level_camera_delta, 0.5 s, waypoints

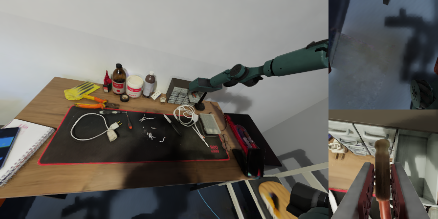R 288 371 535, -13 84 52, 97 1 23, 12. L -397 887 -161, -11 96 27, 92 0 40, 86. Base. Head -28 52. Camera 558, 20 72 66, 96 -27 0

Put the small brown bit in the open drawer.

R531475513499516498488 L500500500500500500500 B500500500 E500500
